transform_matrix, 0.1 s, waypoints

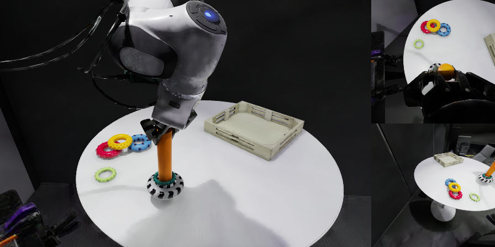R 510 -61 196, 10 50 -86, 98 -19 0, 39. Camera 187 -481 528, 61 63 -48, 72 -69 -1
matrix: 0.165 0.981 0.099 0.510 0.847 -0.193 0.496 -0.061 0.506 0.002 -0.863 0.196; gripper: 0.039

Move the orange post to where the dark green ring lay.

matrix: 0.147 0.985 0.086 0.521 0.850 -0.170 0.499 -0.111 0.506 0.000 -0.863 0.194; gripper: 0.000
